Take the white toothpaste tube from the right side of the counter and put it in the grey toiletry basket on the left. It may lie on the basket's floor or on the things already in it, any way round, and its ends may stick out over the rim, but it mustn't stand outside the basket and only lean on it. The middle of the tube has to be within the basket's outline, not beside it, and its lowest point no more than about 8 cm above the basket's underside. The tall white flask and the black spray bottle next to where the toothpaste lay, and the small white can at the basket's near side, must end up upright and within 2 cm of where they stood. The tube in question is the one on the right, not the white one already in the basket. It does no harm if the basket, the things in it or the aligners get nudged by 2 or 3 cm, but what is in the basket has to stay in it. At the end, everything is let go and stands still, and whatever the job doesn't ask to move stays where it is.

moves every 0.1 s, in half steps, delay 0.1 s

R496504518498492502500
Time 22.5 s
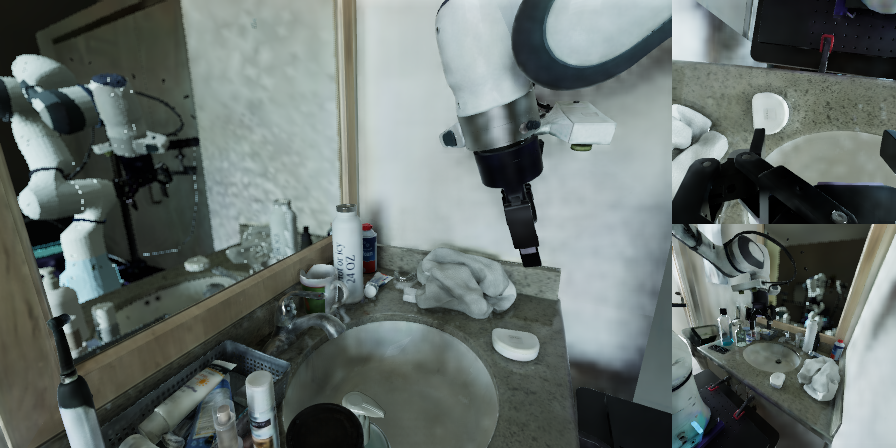C515 R572547363537592509460524412088e645464291

R493508538496482502500
R486514566494470504500
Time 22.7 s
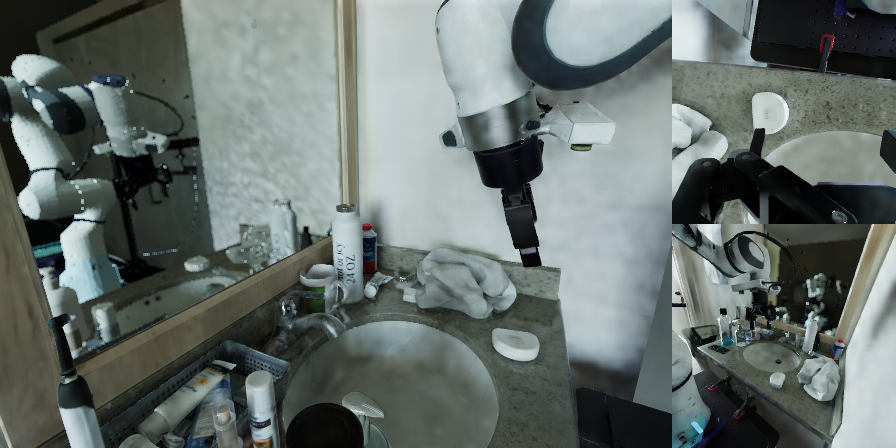C515 R571547363537593509461524411088e645464292

R484518588494462506500
R481520601494456506500
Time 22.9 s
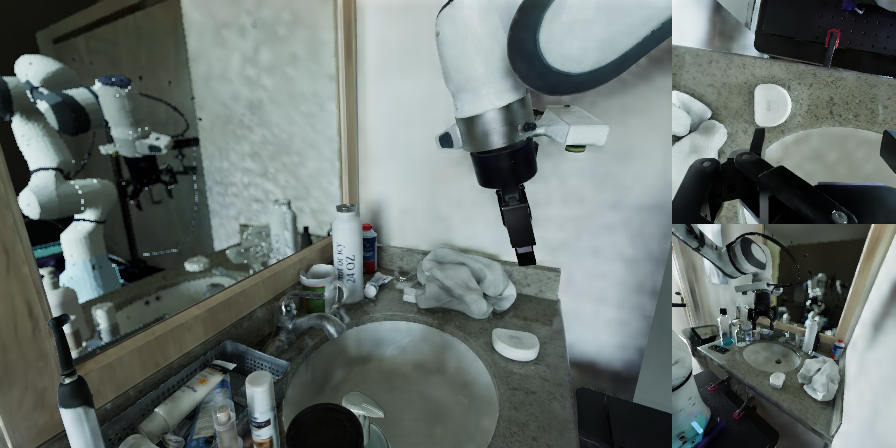C515 R571548367535593510467522408088e644463293

R479518605492454506500
R477516605492452506500
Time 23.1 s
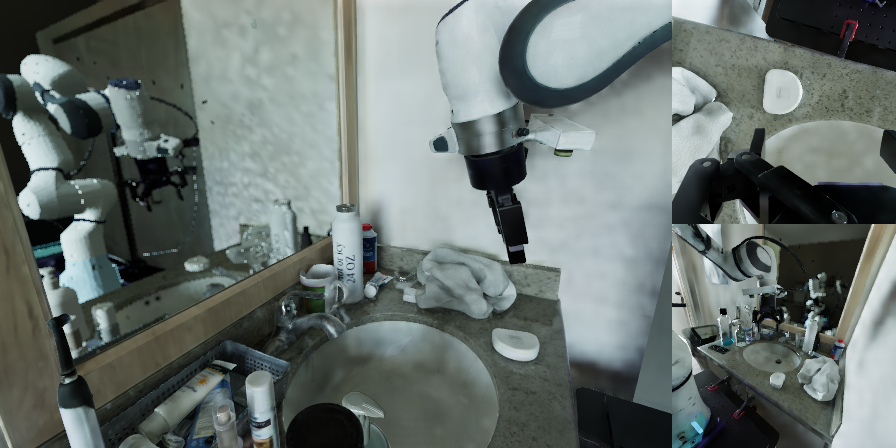C515 R569551376531594512479519404088e642462296

R475514605492452504500
R475512607494452504500
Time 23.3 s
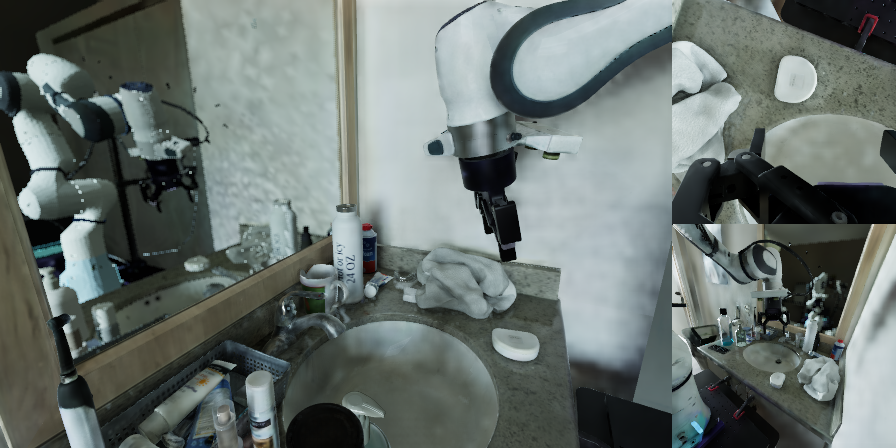C515 R568553383527595513490516402088e640462299

R473512607494452504500
R473512607494452504500
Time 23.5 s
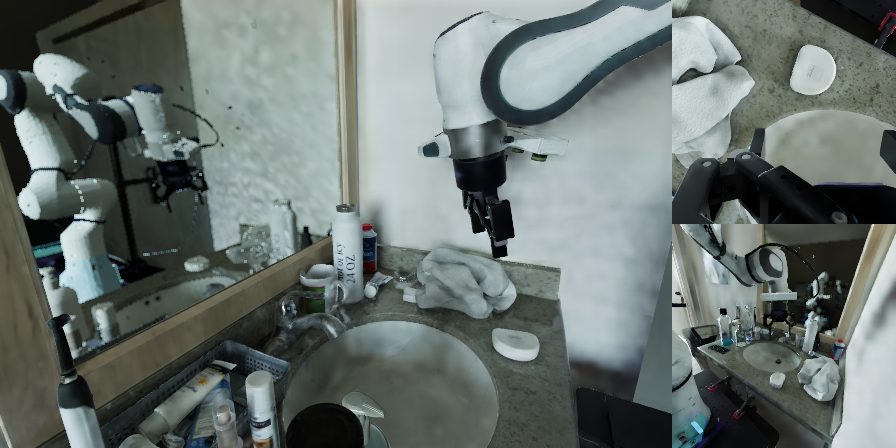C515 R567554388525596514498515401088e638461301

R473514609494452504500
R471514609494452504500
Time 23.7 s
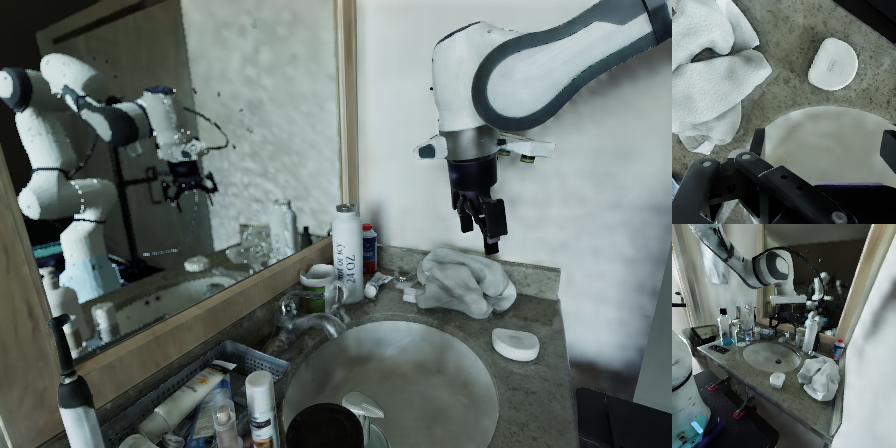C515 R566555395521597515510513401088e636460304

R471514609494452504500
R469514607494452506500
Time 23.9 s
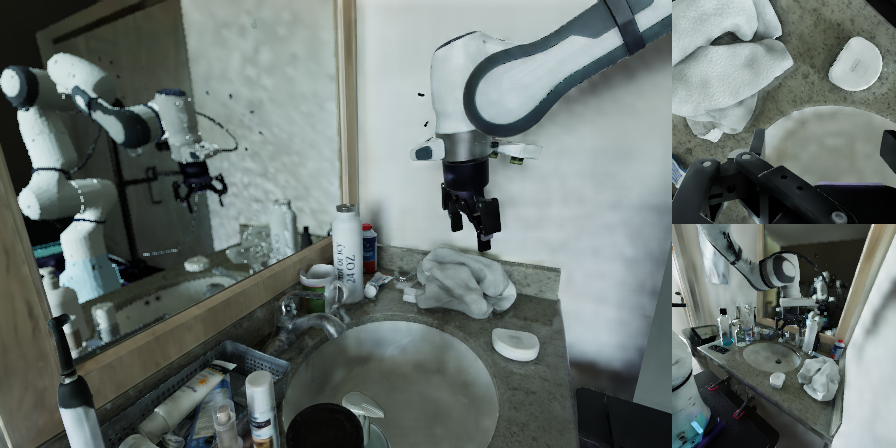C515 R565557404518597516524511404088e632460309

R465516605492454506500
R461518603490454508500
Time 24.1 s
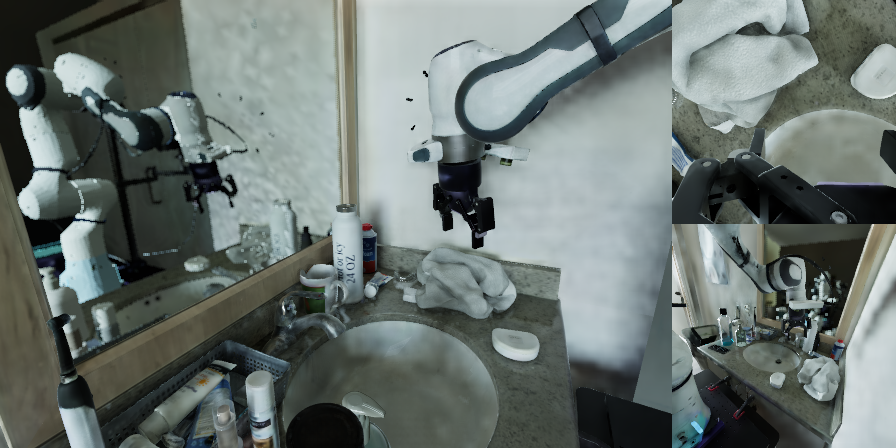C515 R564558409515597516532511406088e629460311

R459518603490454508500
R455518603492454508500
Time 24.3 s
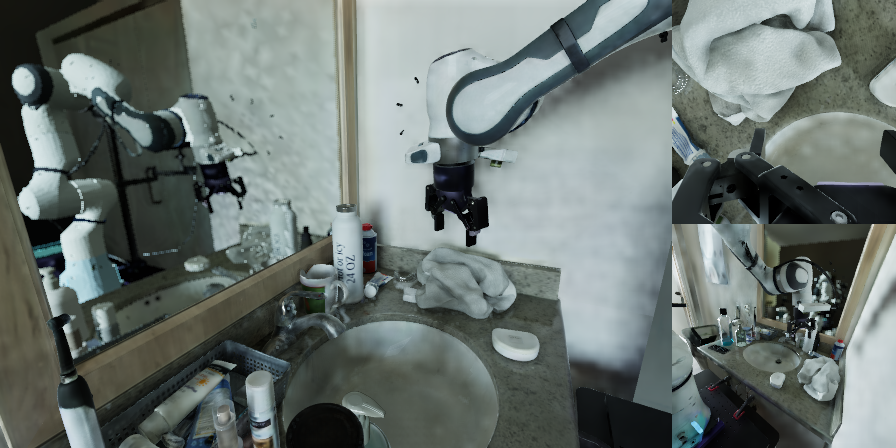C515 R562559416512598515543509410088e625460315

R453520603492454508500
R449520601492452506500
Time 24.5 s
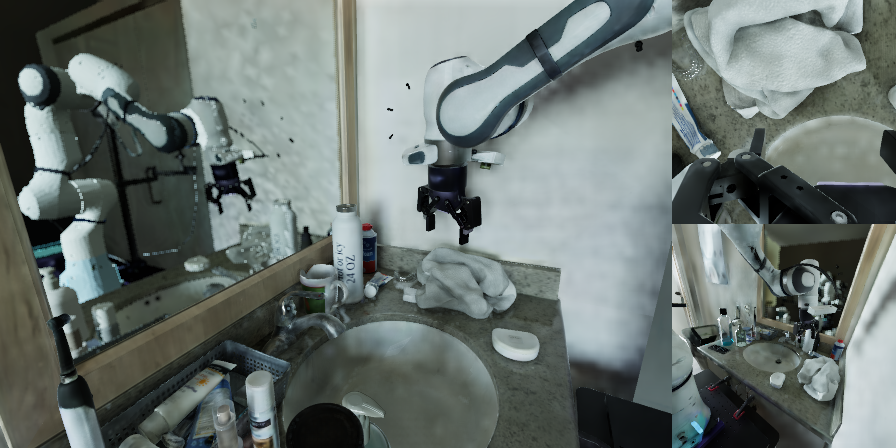C515 R560561422508599514552508415088e621461319

R447522603492452506500
R443524604494452506500
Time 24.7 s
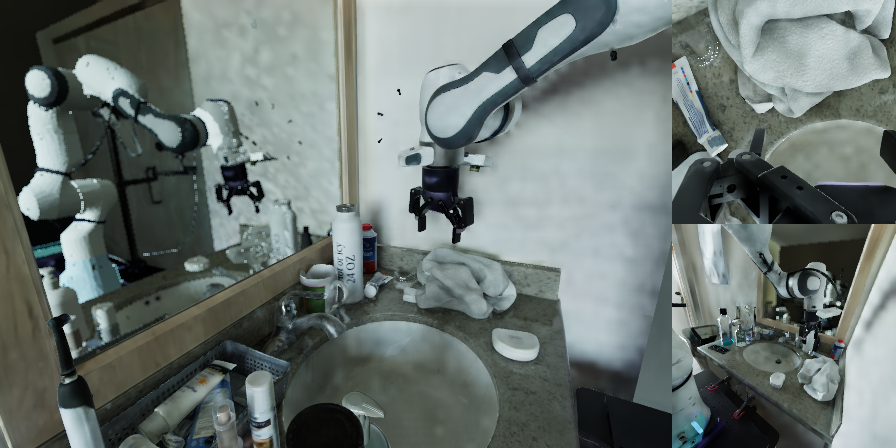C515 R556563430504599512564507424088e614462325

R441524606494454508500
R439526604494454508500
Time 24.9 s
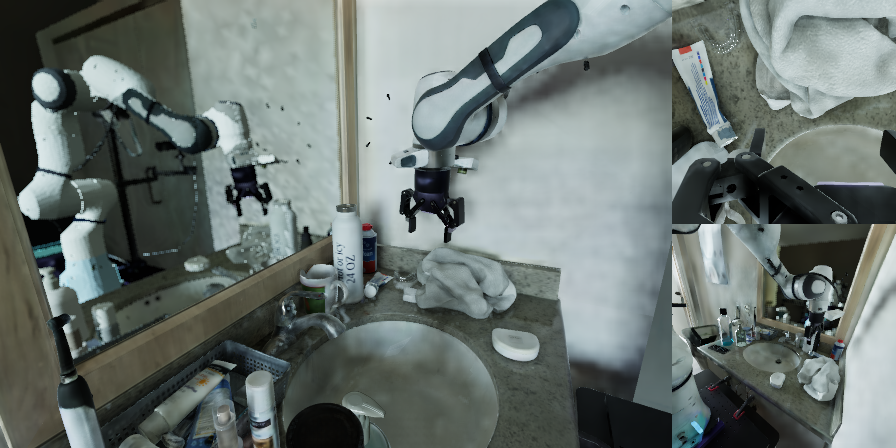C515 R552565436501599510573506432088e608464329

R437526602494454508500
R433528596492454506500
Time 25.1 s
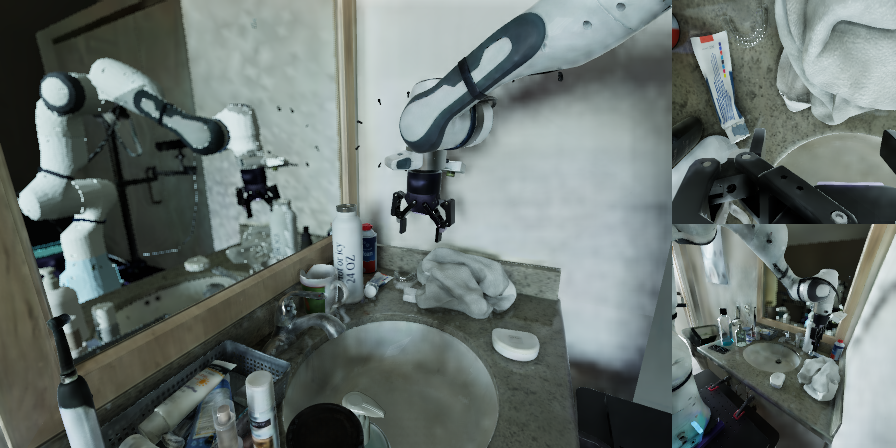C515 R550567441498600509578507438088e604466333

R432528586492456506500
R444520566492466504500
